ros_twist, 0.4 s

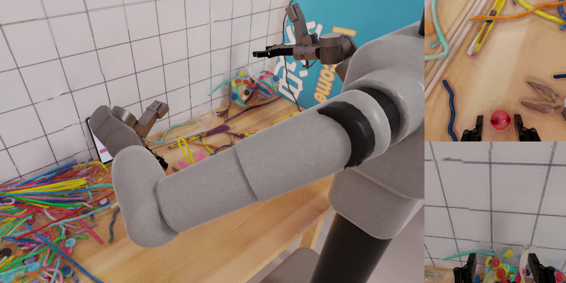R 574 -238 254, 95 13 -28, 13 -99 0, 70. L 520 256 25, 19 -48 -86, -93 -36 -1, 42. Camera -137 569 645, 62 -50 -60, -63 -78 0

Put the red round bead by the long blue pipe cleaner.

right_twist: {linear: {x: 0.000, y: 0.000, z: 0.000}, angular: {x: 0.00, y: 0.00, z: 0.00}}
right_gripper: {position: 0.070}
left_twist: {linear: {x: 0.000, y: -0.004, z: -0.021}, angular: {x: 0.00, y: 0.00, z: 0.00}}
left_gripper: {position: 0.041}
